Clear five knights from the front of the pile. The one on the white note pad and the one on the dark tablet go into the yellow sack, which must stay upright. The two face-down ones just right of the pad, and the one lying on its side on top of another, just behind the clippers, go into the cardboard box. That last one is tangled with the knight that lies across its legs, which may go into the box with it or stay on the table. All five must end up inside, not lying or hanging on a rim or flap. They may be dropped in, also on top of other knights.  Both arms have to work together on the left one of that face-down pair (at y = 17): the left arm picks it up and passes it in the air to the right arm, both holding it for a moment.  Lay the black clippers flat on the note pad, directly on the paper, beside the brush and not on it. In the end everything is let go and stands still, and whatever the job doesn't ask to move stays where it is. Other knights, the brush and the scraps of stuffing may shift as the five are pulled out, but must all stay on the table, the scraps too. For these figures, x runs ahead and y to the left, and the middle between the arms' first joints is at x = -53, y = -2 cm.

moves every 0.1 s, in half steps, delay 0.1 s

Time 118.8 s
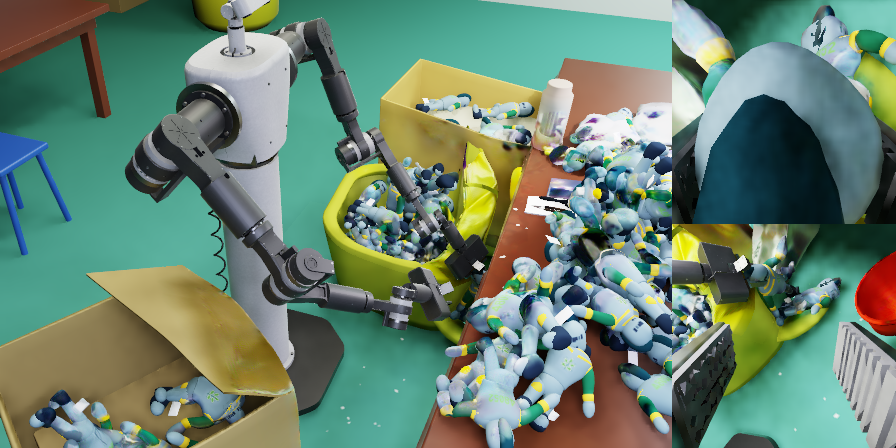C534 R577820627549559564536553423046e471743546 L625875711554583489428540443045e527768764

hold
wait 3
L493498492499502498490
L486494484501504497490
L479496482502506499490
L481494482499506498490
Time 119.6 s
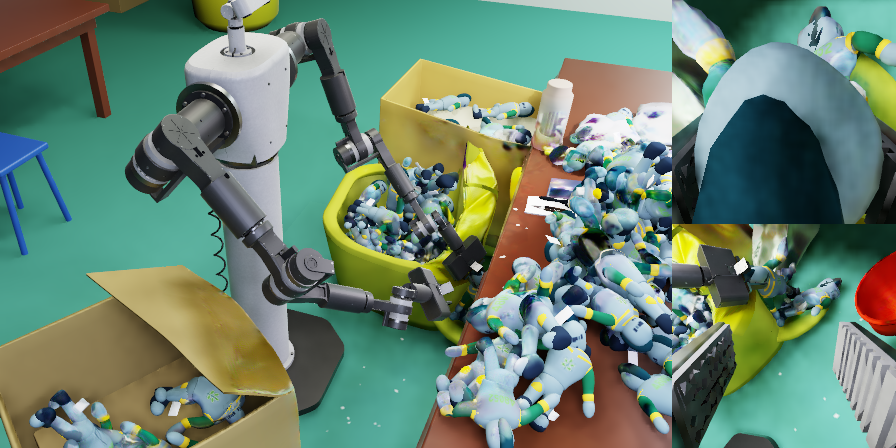C534 R577820627549559564536553423046e471743546 L622875708555583488427540445045e526770765

L481494483501504497490
L481496483501504497490
L482494479499506498490
L481494482
L481494483502504499490
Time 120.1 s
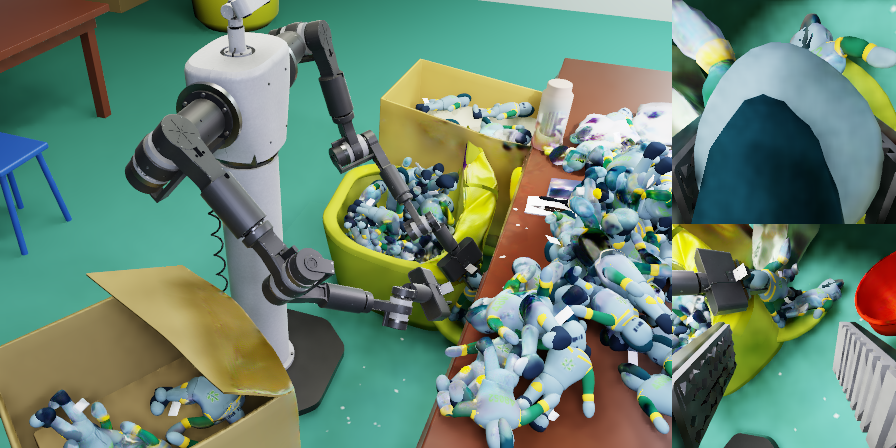C534 R577820627549559564536553423046e471743546 L618873704556582487426543448045e522772766

L482494481501504497490
L482492479501504497490
L480492480
L482492479502504499490
L482492479
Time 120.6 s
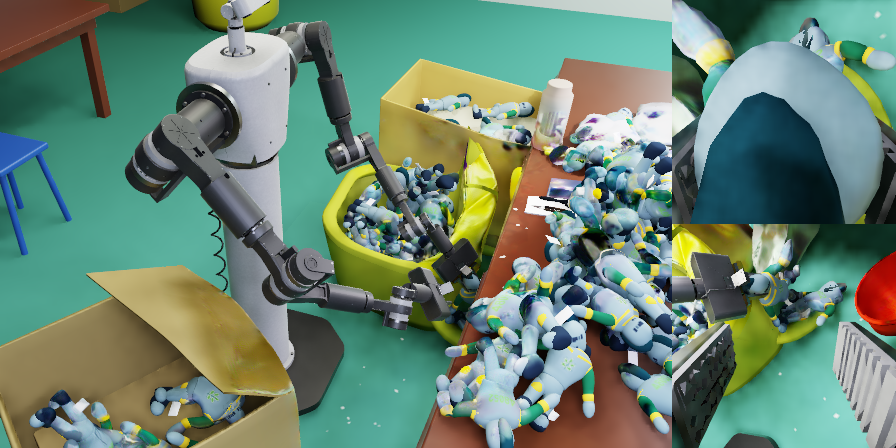C534 R577820627549559564536553423046e471743546 L614871700557581487424545453045e520773766

L482490479501502497490
L484490480
L489496487500502500490
L490496489
L489494487502502499490
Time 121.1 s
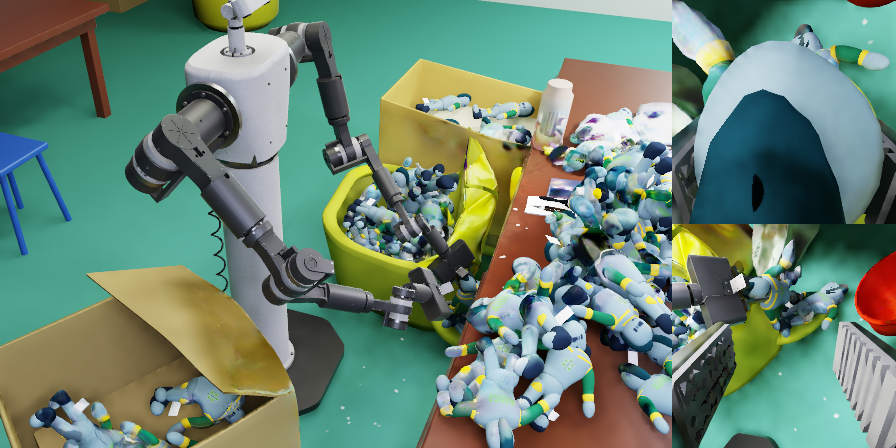C534 R577820627549559564536553423046e471743546 L610869696557581487424546455045e518774766

L489494487
L489494487499502498490
L490496489
L490496491502500499490
L492496490
